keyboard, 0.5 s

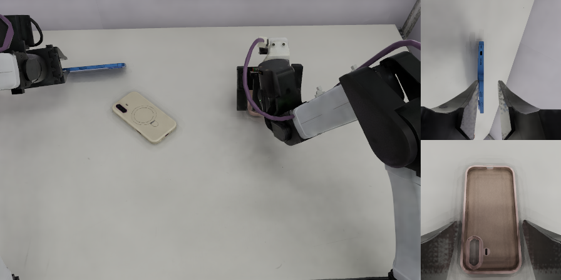R 135 678 624, -4 40 91, 100 -2 5, 87. L -331 635 656, -15 68 72, -15 -74 66, 25. Camera 707, 1 81 58, 100 -2 0

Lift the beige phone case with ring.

R> a2 r27 s6 L> d4 f11 s14 k7 l2 z7
